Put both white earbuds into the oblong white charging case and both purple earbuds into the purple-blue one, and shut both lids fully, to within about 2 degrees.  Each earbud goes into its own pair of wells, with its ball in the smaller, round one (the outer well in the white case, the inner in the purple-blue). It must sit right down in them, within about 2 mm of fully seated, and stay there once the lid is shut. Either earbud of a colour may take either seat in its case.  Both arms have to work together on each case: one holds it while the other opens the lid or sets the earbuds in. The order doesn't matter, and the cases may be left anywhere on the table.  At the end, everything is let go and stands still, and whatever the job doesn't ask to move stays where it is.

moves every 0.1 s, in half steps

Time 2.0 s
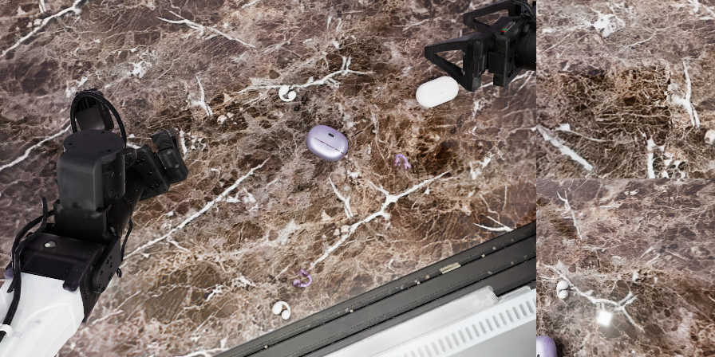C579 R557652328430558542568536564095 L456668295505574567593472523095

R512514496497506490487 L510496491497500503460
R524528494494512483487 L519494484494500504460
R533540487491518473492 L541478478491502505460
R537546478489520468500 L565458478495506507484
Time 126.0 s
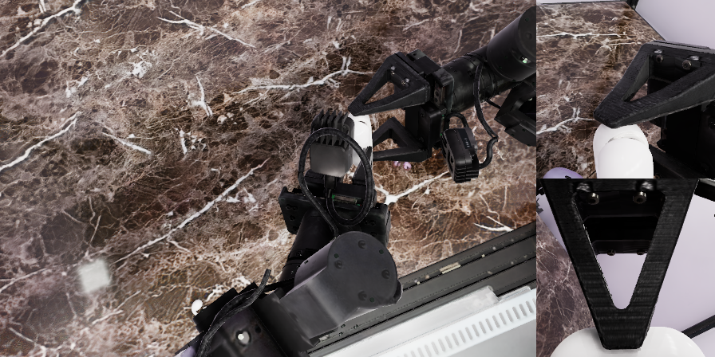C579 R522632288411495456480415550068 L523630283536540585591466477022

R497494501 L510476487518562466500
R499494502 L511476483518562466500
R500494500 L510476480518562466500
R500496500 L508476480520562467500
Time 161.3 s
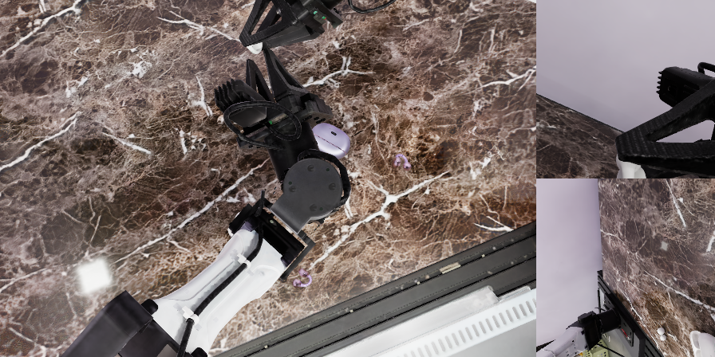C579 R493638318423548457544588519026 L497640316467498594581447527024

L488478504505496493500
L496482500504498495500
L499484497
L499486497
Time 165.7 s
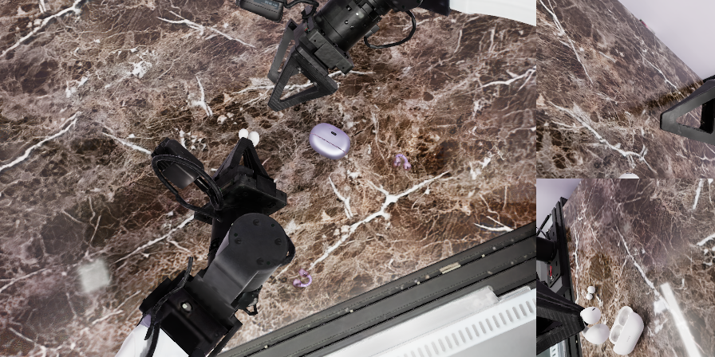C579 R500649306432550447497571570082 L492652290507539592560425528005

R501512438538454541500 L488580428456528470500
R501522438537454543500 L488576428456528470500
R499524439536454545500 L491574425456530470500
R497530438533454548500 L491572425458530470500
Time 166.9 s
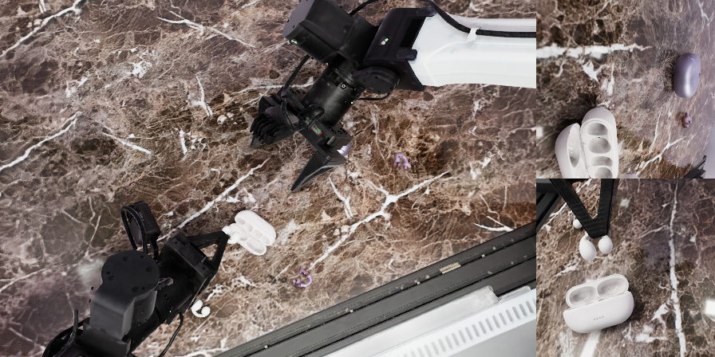C579 R501670286442550436435518574082 L484671263556560557537420547005

R505552455513470522500 L499522482489508496500
R505546461510474519500 L494524487491504501500
R509544462507476516500 L491520494492500503500
R511546461503478510500 L490518498494498504500
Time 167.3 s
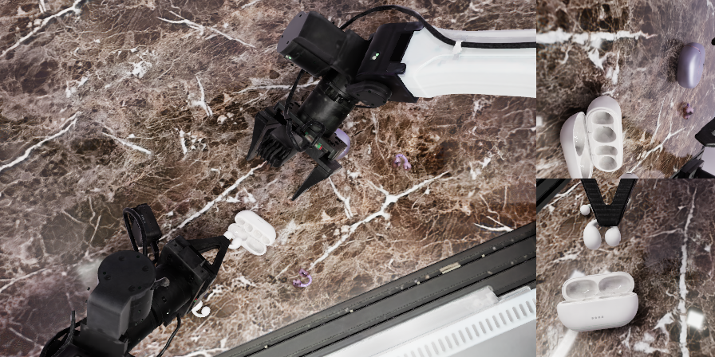C579 R500673284443550435427505568082 L484672262559560555536420548005

R513544462501482507500 L489518500496498505500
R513536467499486504500 L489518500496498505500
R513534468497486503500 L489518500496498505500
R512536470497486503500 L490518498496498505500
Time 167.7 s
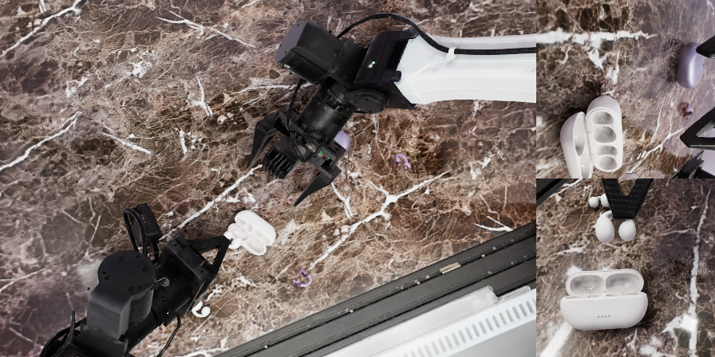C579 R500675282445551434423500564082 L484672262559560555536420548005

R513538468499486504500 L490518498496498505500
R513534468496488500500 L492518499496498505500
R514528471493490497500 L494514500496498505500
R513526473491492496500 L496512500496500505500
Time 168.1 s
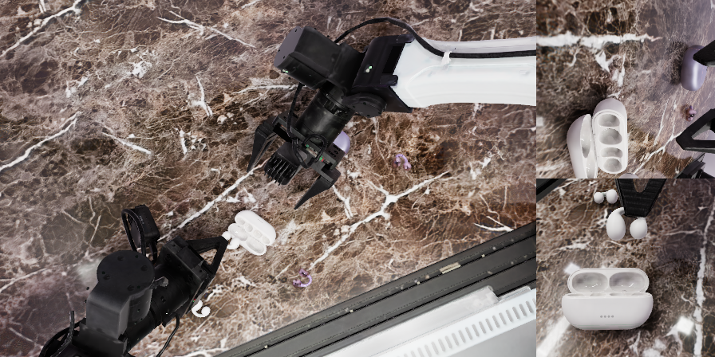C579 R500677281445551433422497562082 L483673262558560555536421549005

R514526475491494494500 L496510500
R514526475491494494500 L496508500
R514524475491494494500
R512522477491494496500
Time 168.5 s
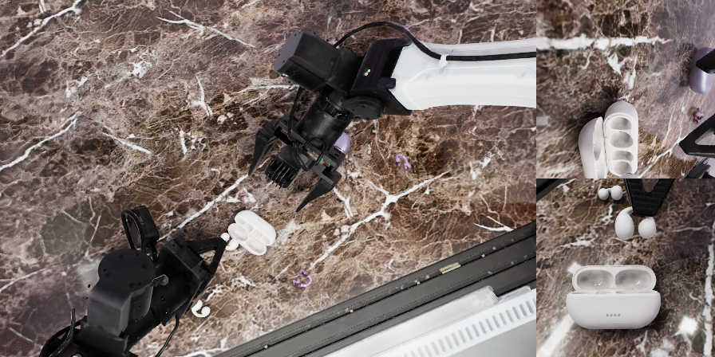C579 R501679280447551432421499561082 L483674262557562554537422551005

R509514484493496497500
R504502491494498500500 L501496503
R499494497 L501496503
R497494501 L503494503
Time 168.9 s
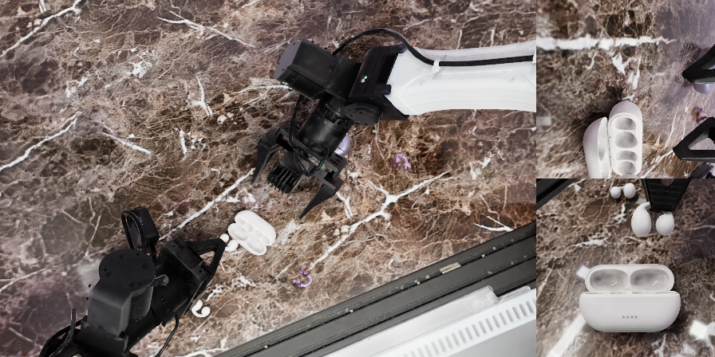C579 R502681278448549430420502560082 L483675261557563553538423551005

R499496502 L502494505
L502494505
L503494503
L502494505
L503494503
L503496503
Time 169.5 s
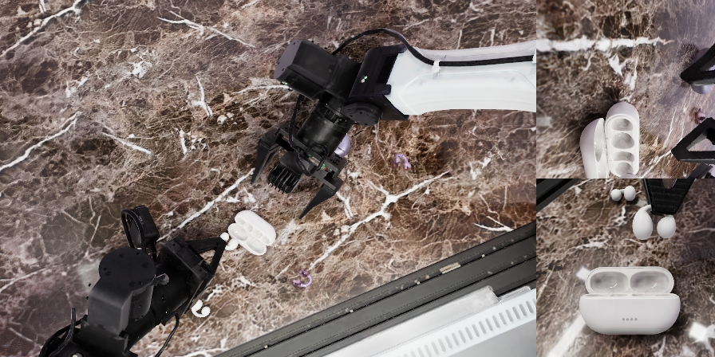C579 R502680278448549430420502560082 L483674262557563553538423551005

hold
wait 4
R489504496501500503500 L504498501
R476508490502502505500 L505500504503502499500
R462520472502502505500 L506502507501502496500
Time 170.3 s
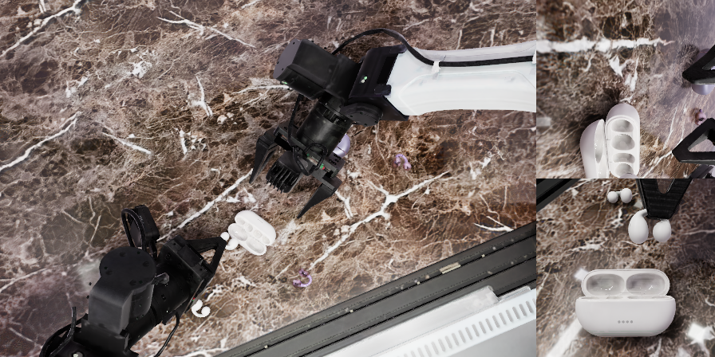C579 R501680278447548430420501561082 L483675262557563553538423551005

R455532456 L507504509502502494500
R462536459 L508500507502504494500
R469540464 L509500506503504493500
R473536476506504496500 L509500506503506493500
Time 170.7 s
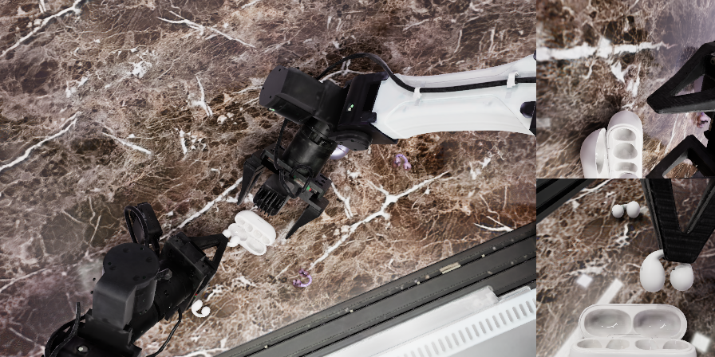C579 R497683270448546428419501559082 L483676263557562553538422550005

R474530483505506498500 L507502503501506492500
R480530486506504496500 L511500504502508490500
R481526488505504498500 L517496507505510487500
R486522497505504498500 L517498507505510487500
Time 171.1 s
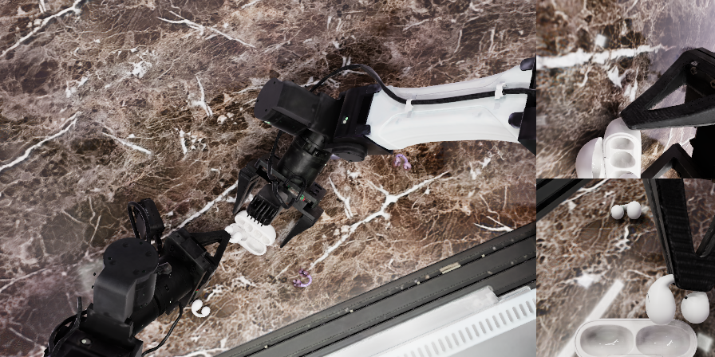C579 R495685267448547428419502559082 L484677265559561553536421550005

R489520500505502498500 L515502506504510489500
R491518501507502499500 L513504505504508491500
R491516501507502499500 L512504503502508490500
R491516501507502499500 L509506499501508492500
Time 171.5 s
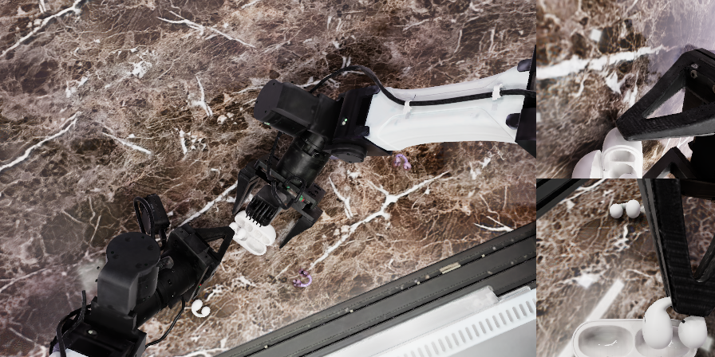C579 R495686267448547428420503559082 L485679266562559552535420549005

R491514501507502499500 L505506498499506493500
R491514501507502499495 L502506494497504497500
R491512501504502500495 L501504492
R492506503504502500491 L501502492
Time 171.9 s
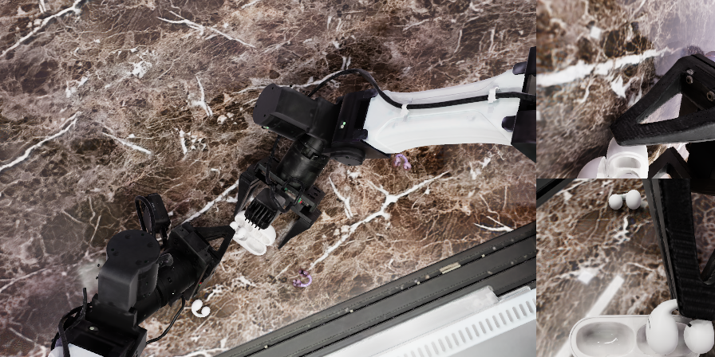C579 R495688267449549429420503560077 L485680266562559551535420550005

R492500503504500501491 L501502492
R492494503501500503491 L501502492
R495494502501500503491 L501502492
R500500500500500500491 L501502492
